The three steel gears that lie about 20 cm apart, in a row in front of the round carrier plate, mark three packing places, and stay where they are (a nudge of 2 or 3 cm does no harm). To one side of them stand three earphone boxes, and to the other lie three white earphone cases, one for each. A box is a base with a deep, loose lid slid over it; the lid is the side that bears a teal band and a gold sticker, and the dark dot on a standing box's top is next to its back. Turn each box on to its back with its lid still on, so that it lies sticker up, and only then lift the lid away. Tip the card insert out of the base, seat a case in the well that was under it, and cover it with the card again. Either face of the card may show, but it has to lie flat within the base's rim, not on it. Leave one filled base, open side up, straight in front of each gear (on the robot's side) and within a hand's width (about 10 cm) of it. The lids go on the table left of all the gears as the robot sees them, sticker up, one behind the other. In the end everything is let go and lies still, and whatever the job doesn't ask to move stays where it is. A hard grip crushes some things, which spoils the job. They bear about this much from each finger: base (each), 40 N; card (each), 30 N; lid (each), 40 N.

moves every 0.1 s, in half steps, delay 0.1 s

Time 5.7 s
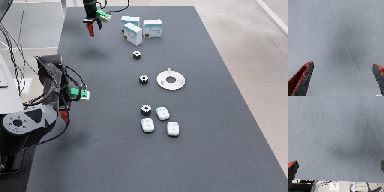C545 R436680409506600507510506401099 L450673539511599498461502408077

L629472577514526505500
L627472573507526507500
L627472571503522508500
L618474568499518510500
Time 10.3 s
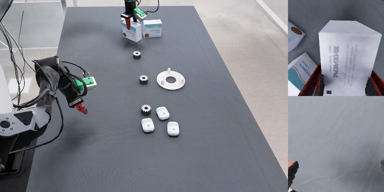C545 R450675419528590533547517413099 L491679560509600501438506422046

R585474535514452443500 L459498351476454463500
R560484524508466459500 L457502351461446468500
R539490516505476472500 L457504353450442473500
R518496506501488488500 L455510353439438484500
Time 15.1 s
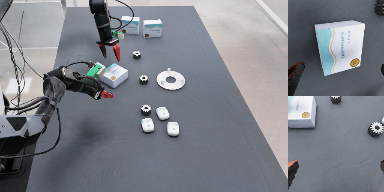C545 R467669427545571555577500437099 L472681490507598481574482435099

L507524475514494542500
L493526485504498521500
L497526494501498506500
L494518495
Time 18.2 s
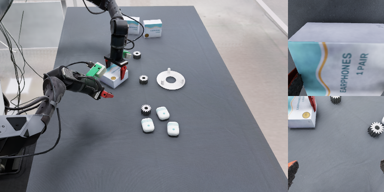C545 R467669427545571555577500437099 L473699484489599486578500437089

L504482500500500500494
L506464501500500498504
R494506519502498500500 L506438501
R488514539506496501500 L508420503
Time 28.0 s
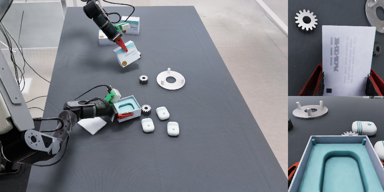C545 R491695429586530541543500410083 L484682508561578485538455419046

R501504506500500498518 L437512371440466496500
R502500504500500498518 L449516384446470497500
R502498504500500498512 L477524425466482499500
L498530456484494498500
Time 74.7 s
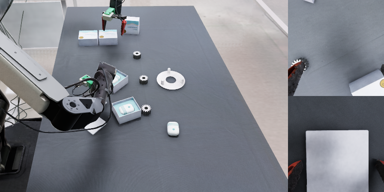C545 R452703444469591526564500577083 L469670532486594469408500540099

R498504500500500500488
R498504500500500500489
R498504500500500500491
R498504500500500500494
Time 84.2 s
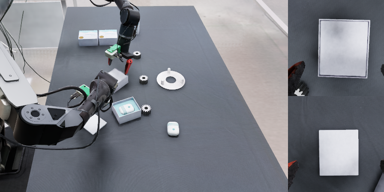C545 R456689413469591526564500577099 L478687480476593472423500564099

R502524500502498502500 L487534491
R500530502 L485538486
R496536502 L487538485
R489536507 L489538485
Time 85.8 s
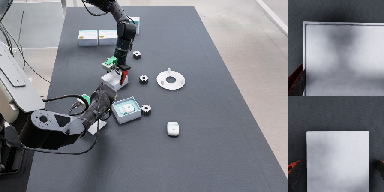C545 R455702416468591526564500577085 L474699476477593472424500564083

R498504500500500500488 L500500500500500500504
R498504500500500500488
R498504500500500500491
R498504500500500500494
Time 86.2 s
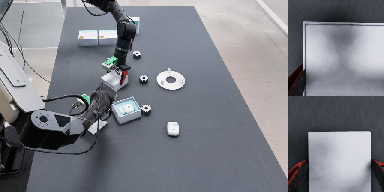C545 R455702416468591526564500577077 L474699476477593472424500564083

R498504500500500500494
R500484500500498498504 L502482500
R504464500500496496500 L504464502
R512438501496508496500 L506454521500496500500
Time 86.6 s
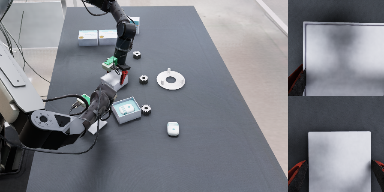C545 R454702416468591526563500577077 L474699476476593472424500565083

R522420500490524495500 L514452544500490498500
R536422500481552492500 L519470592502480498500
R548428499471576489500 L519486629502472498500
R558436500471592485500 L523494653502466498500
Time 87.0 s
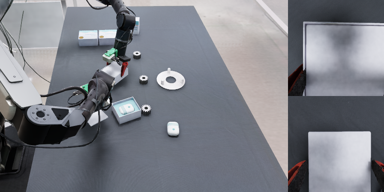C545 R458690417477594523583507555077 L475692486478593470419500559083

R560438504476600481500 L524492661502462498500
R564454504484604482500 L522490655500462500500
R568470507488606483500 L521490651500464500500
R568482507493608485500 L516502616500474498500
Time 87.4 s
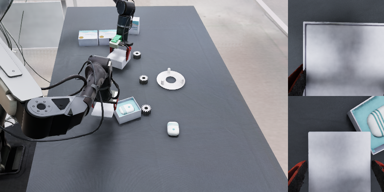C545 R470682416501599515598502480077 L478693514485593467408499538083

R567486509500608484500 L514510584500482498500
R562490506503594486500 L508524537498490500500
R552494507505578486500 L503536512
R535502514503548490500 L500530500
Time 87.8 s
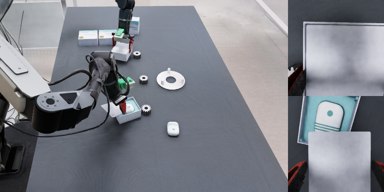C545 R483681417520598506552494415077 L480697528490593465404500528083

R520512518500520496500 L504516496
R510516523500506500500 L507504495498500498517
R506520521 L506498497498500496517
R506516519 L504498498500502498512
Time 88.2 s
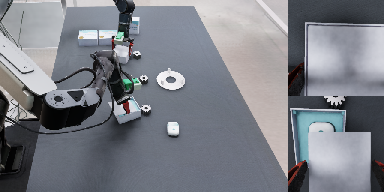C545 R487684420523597504545493411077 L480699528490593465404500527098

R506512517500502500500 L504498500
R505504511 L504498498
R502500504 L502498498
hold
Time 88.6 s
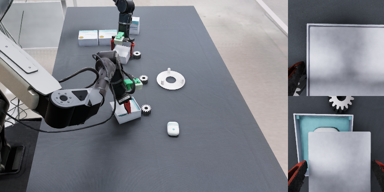C545 R488686422523597504544493411077 L480699528490593465404501528099

R502496498
R502496498
R502496498
hold
R501506506 L502480502
R502514516502500498500 L504462504500500498500
R506516523 L503436506
R506518525 L499424512500496498500
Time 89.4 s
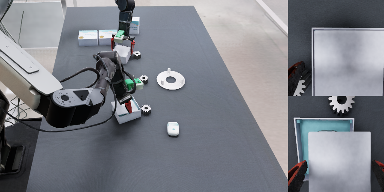C545 R489687424524597504544493410077 L480694527491593465404501529099

R508514525 L503436547508474503500
R508512525 L510452577515454508500
R506508523 L516460616521428512494
R504504519 L522458637525412513494
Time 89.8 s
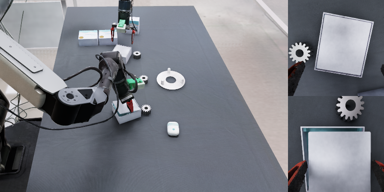C545 R490689428524597504544493410077 L481684539494595470400494498097

R503502514 L523458649525404513488
R503500508 L525458651525398511488
R504500504 L523458649525394511488
R502500504 L523458645523392508491
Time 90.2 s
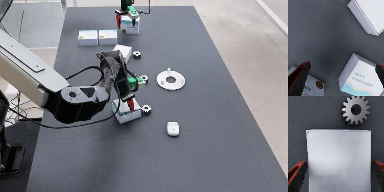C545 R491690429524597505544493410077 L485677564500599484421490439083

L521464631519398506495
L516470616518406504500
L510488579512436503500
L505504549506464501500
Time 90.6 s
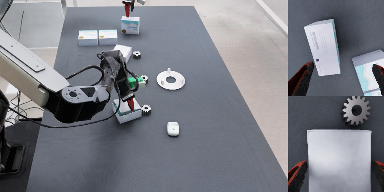C545 R491690429524597505544493410077 L488671587501600498478498403076

L502516522502482500500
L501520508502492500500
L500516500
L500508498
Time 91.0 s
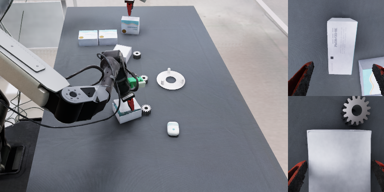C545 R491690429524597505544493410077 L489673592500600500489500401076

hold
hold
hold
hold
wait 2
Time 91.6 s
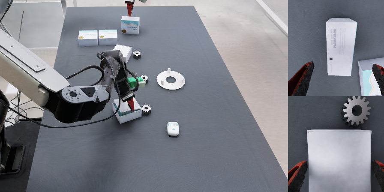C545 R491690430524597505544493410077 L489673592500600500490500401076

hold
hold
R500500500500500500524 L498508502
R500500500500500500524 L497514506498500502500
R500488496498500500515 L495530506
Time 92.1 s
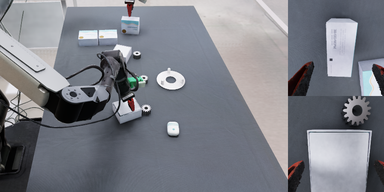C545 R491690430524597505544494410098 L489675593500600500491500400076

R503478494 L498540502
R489464487507502493500 L498546496
R476452481516502485500 L498546496
R474460475518502486500 L498546496
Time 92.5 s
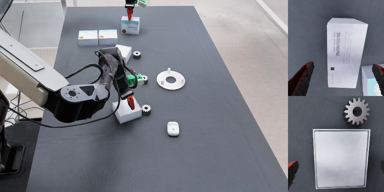C545 R488684430528596510544497410099 L489682593500600499491499400076

R483470472515506487500 L500546498
R490484481507504493500 L500532498502502500494
R493496487 L502518498502502500494
R499500494 L502506498500502500488
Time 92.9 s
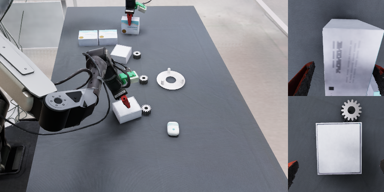C545 R486680427533593515541500409099 L489689593500600500491500400073

L502504496500502500488
L500502498500502500488
L500502498500502500488
L500500498500502500488
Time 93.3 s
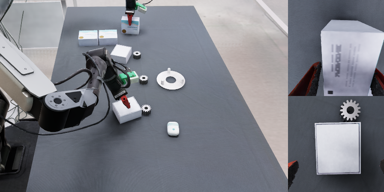C545 R486680427534593515541500409099 L489689593500600500491500400054

L500500498500502500488
L500500498500502500488
L500500500500500500491
L500500500500500500494
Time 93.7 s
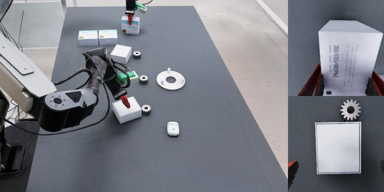C545 R486680427534593515542500409099 L489689593500600500490500400046

R487498493504496498500 L502478502500500498494
R475496487507492495500 L506458505500500498504
R447486483514480485500 L506410505
R428478481520466478500 L507368507
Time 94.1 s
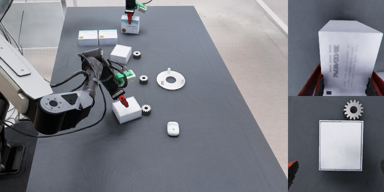C545 R483678428537591521547501412099 L488686593499600501489501401046

R414470479523458472500 L505374490499500494500
R418468474523460468500 L498398478501502492500
R438476480519470476500 L485444432505504486500
R460486482512480485500 L480472399508504479500
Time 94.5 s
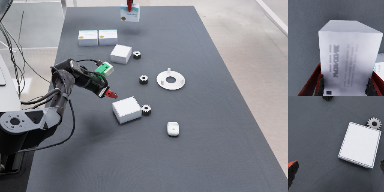C545 R468670428545573551574501433099 L488665587504600503490503401046

R483496488505490492500 L475492369505502472500
R491502491 L476500357501496466500
R499504494 L473504351491492465500
L473506349483488466500
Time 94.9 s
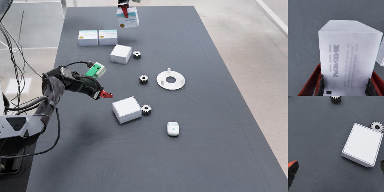C545 R466669427545571555577500436099 L484665560526596505496506400046

L473508349473482469500
L472510342465480472500
L468520342454476479500
L468526342447474487500
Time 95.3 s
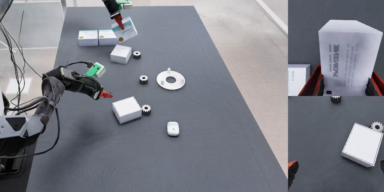C545 R466669427545571555577500436099 L481666535544589493513486402046

L466530344442472494500
L464530342440468500500
L462530339433464507500
L462528337428464513500
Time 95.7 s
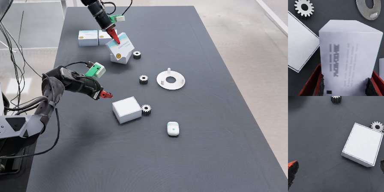C545 R466669427545571555577500436099 L476672507554579471535448423046

L473540369442472512500
L486552402457478510500
L503568446477484506500
L511576473492494501500
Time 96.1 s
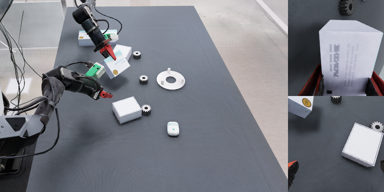C545 R466669427545571555577500436099 L472682483557568454552427456046

L511558491
L509534495
L506510497
L504502496
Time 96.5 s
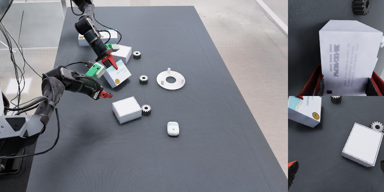C545 R466669427545571555577500436099 L474690482557568454553426457046

hold
hold
L495504506500500498540
L489506511500500500540
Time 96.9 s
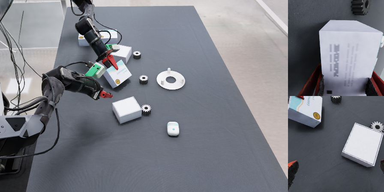C545 R466669427545571555577500436099 L474690482558567454552426457052

L480508514500500502540
L480506518500500502523
L480504518500500500510
L480504520
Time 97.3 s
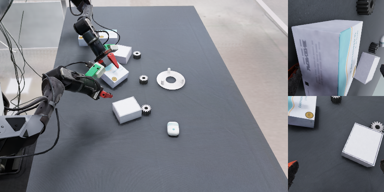C545 R466669427545571555577500436099 L472691484558568454552426457098

L475500524
L471498527
L471480527
L471466529
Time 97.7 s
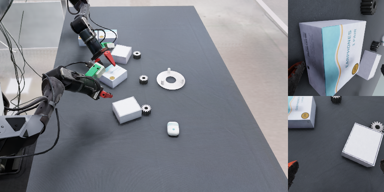C545 R466669427545571555577500436099 L467691487558567454552426457099

L477460524
L484462520
L493476511
L497490506
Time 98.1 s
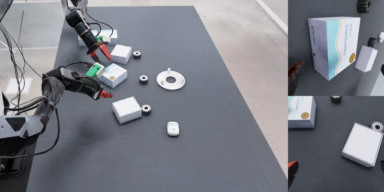C545 R466669427545571555577500436099 L462685490557567453552426457099

L500498504
L500496504
L500498504
L500498504
L502498504
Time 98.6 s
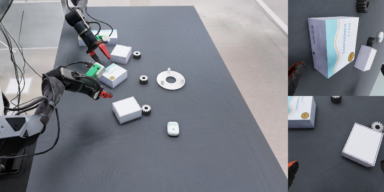C545 R466669427545571555577500436099 L462684491557567453552426457099

hold
hold
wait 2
L500480502498500496500
L502458504499500494500
